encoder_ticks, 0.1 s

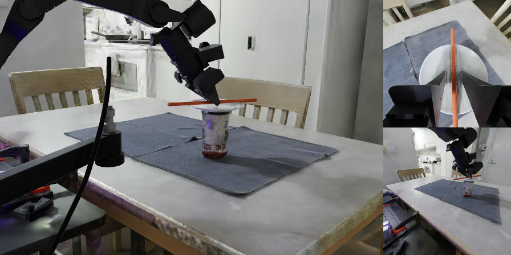R joints -26 127 113 -40 0 0, 515 -251 148, 53 -25 -81, -43 -90 -1, 30. Camera -193 -878 318, 69 68 -25, 70 -71 1
1751,3492,3332,1596,2043,2047,30

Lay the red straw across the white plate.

1751,3461,3309,1604,2043,2046,30
